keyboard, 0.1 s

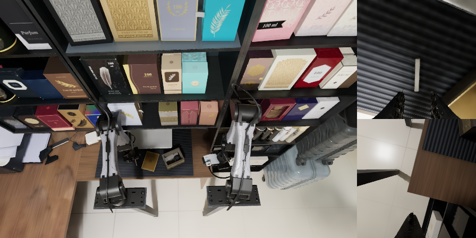R 174 1116 308, -33 94 -10, -26 2 97, 0. L -317 1273 397, -1 100 1, 93 1 36, 27. Camera 1339, -2 88 47, 100 2 0

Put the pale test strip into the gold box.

L> x1
